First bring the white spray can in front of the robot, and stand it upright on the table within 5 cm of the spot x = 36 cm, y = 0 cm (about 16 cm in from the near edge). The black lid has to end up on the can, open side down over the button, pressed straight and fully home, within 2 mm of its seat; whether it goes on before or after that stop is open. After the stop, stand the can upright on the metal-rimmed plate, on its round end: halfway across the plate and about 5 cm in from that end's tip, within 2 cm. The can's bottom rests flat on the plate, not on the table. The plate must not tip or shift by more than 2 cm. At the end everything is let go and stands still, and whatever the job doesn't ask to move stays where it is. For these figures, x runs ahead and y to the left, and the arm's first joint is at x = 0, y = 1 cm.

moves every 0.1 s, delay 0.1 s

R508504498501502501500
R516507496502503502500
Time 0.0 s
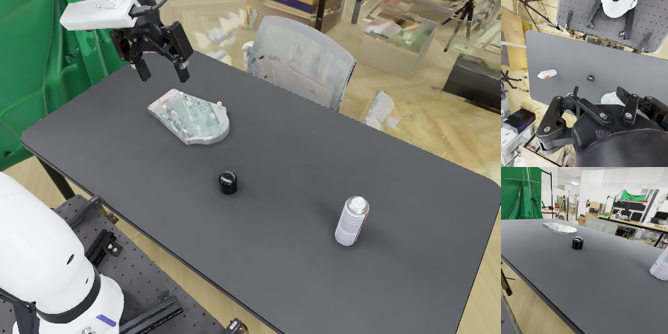C551 R460613391523596486411527538088e390540293

R531514492503505504500
R544520489504506504500
R561527484504506505500
R573532481504505504500
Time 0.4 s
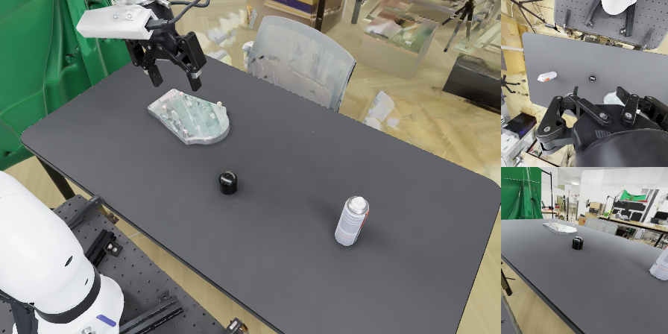C551 R467616388519597487413523543088e392539294

R581536479503504504500
R584537479503504504500
R584538479502504504500
R585537480502504503500
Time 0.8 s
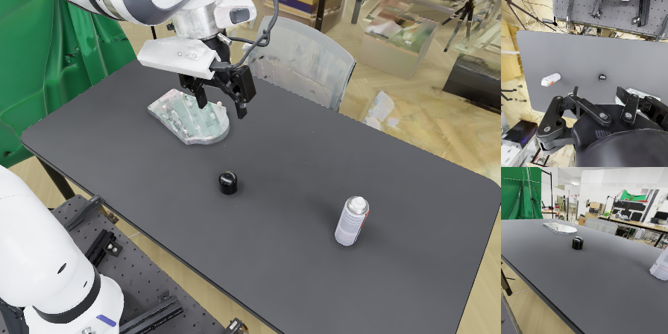C551 R491628381513599491415515551088e401536303

R586535481502504503500
R588533482502504503500
R589533482502504504500
R589534483503504504500
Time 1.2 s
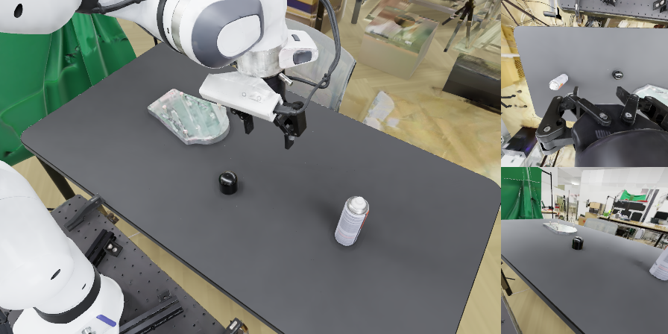C551 R514639373510599493418512556088e415534313

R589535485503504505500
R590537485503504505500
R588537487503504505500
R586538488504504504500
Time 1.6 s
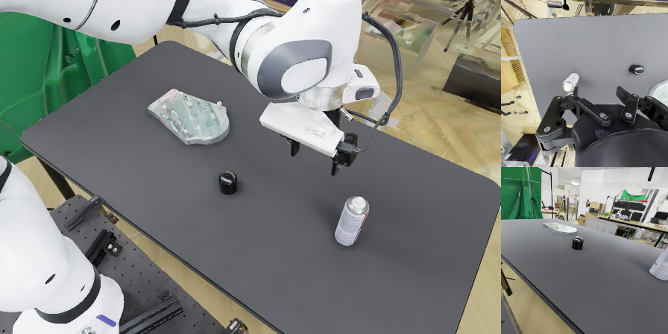C551 R534648367505600495421507561088e430536323

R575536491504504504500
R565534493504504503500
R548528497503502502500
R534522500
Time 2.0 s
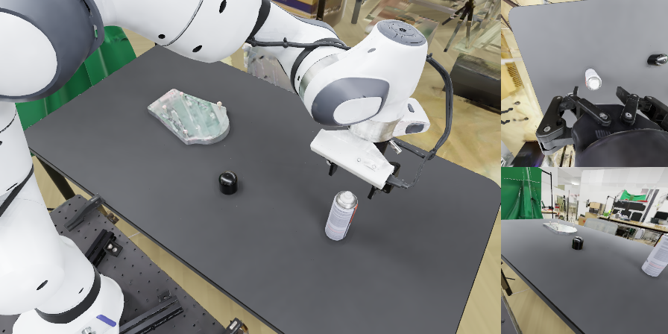C551 R554660362500600498425501566088e448544333

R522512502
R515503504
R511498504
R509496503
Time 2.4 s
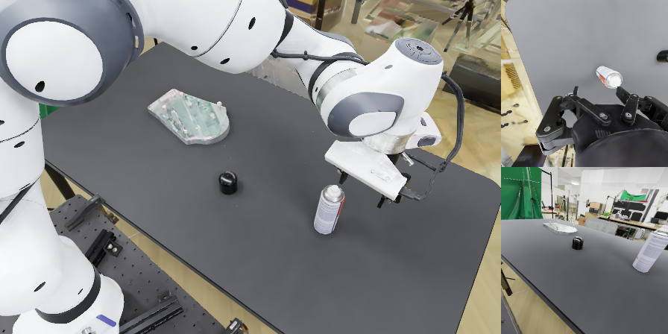C551 R557664362499600498425501566088e453547335

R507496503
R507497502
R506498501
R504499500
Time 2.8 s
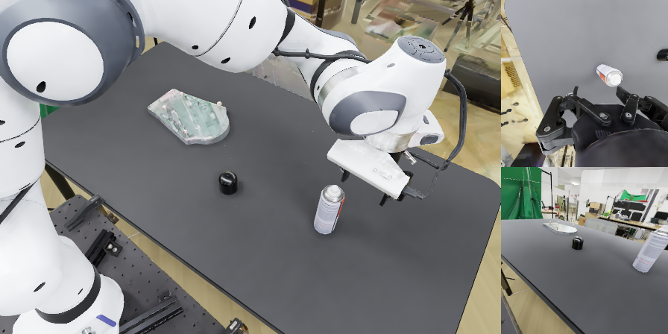C551 R559663363500600500424500565088e453547335

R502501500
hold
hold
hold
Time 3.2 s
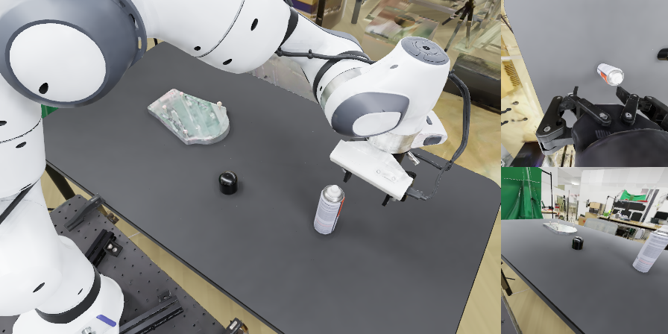C551 R559663363500600500424500565088e454547335

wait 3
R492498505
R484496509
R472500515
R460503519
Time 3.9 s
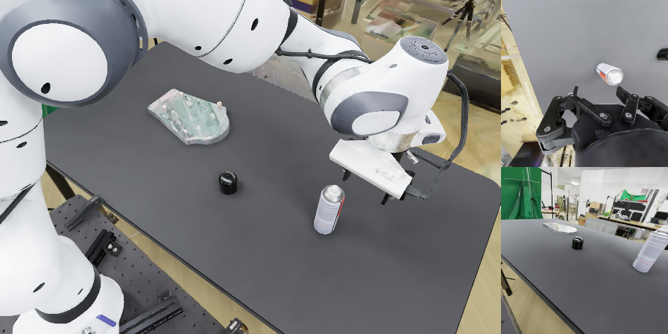C551 R558664365499600500423499564088e453547336

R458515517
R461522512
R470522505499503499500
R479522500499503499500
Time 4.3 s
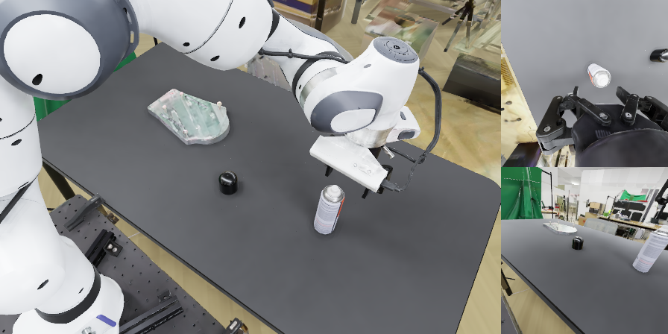C551 R550668370499600501423499563088e451546336

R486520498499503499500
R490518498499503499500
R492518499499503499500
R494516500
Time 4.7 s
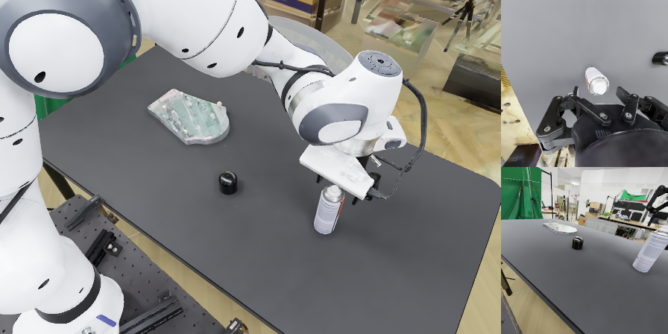C551 R547675370499600500423499563088e451547337

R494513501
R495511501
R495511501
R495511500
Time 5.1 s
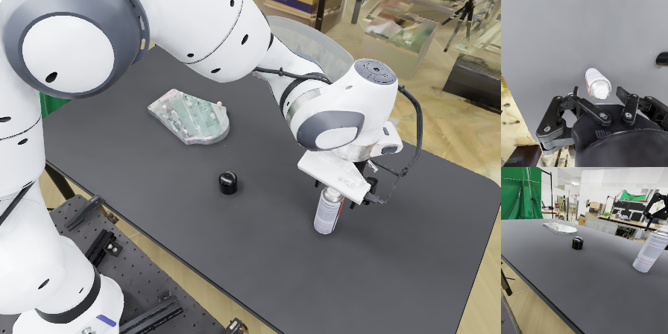C551 R547678370499600500423500563088e453548338

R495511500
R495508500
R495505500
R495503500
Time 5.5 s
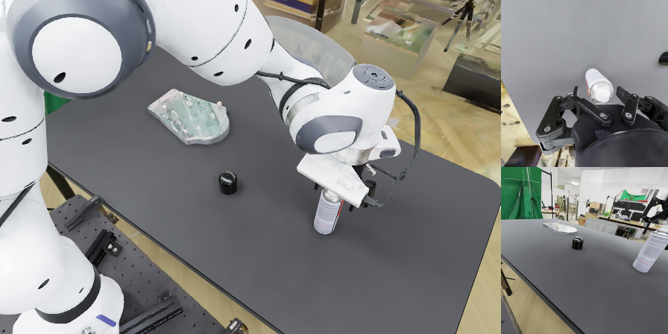C551 R547680370499600499423500564088e454549339

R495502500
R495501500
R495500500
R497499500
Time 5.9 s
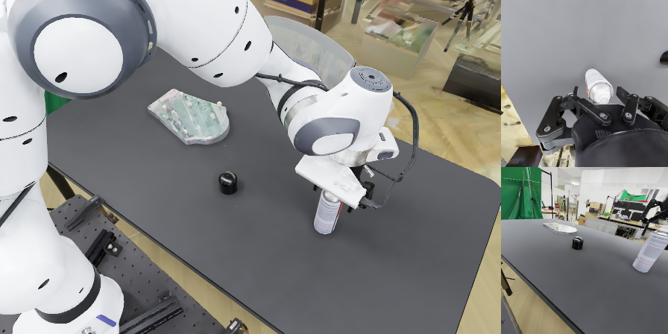C551 R546681370500600500424500565088e454549339

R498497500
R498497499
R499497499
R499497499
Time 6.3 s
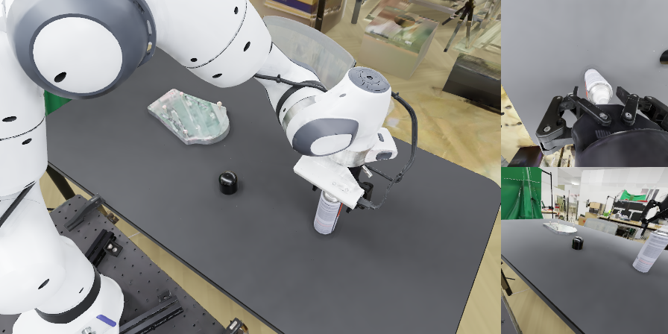C551 R546681370500600500424500566088e453548339

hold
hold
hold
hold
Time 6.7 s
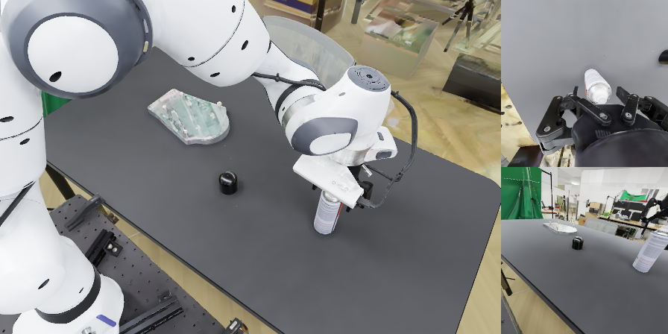C551 R546681370500600500424500566088e453548339

hold
R500501499500499500460
R500501499500499500460
R500501500500499500460
R501500500500499500460
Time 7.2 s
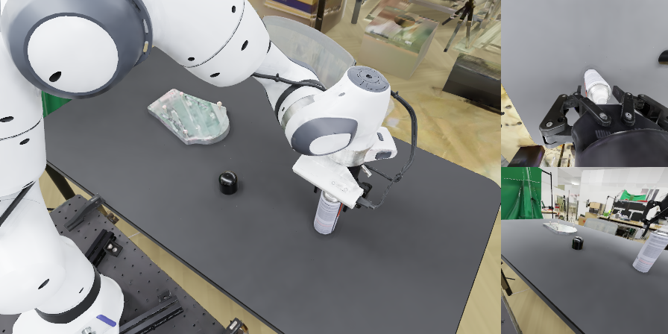C551 R545681370500600500424500566064e453548339

R501500500500499500460
R501500500500499500460
R501500500500499500460
R501500500500499500460
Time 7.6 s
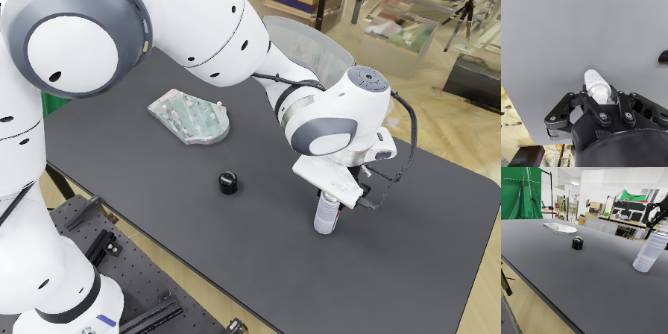C551 R545681370500600500424500566054e453548339

hold
hold
hold
hold
R499492500
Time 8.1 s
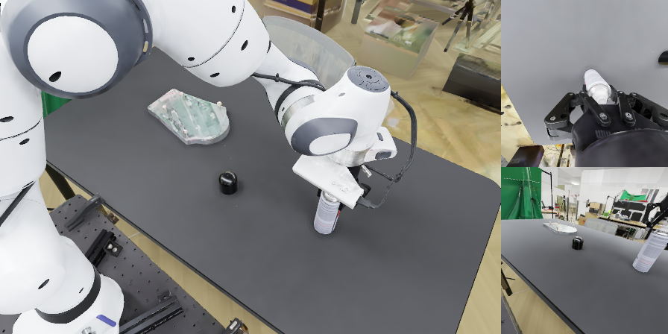C551 R545681370500600500424500565054e453548339

R496483501
R483477503
R469471504
R465474504
